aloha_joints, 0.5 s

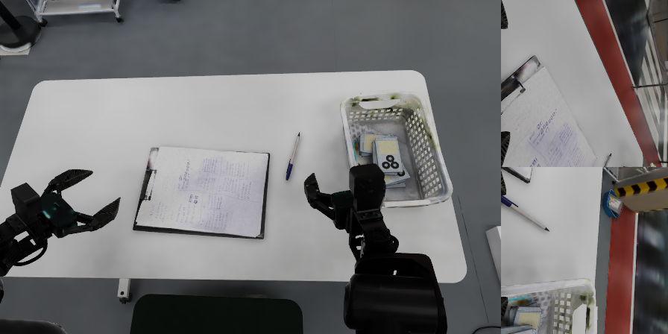R joints 19 -20 -22 -134 -22 54 14, 457 -339 134, 85 14 -51, 15 -99 -1, 94. L joints 22 33 2 -128 14 28 -24, 431 177 106, 72 -53 -45, -63 -77 -10, 94. Camera 133 -214 858, 41 8 -91, 3 -100 -7
[0.389, 0.581, 0.028, -2.226, 0.237, 0.487, -0.414, 1.00, 0.331, -0.356, -0.376, -2.336, -0.384, 0.935, 0.240, 1.00]

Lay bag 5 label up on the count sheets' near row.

[0.055, 0.815, -0.131, -2.201, 0.256, 0.717, -0.682, 1.00, 0.087, -0.497, -0.442, -2.278, -0.478, 1.379, 0.240, 1.00]
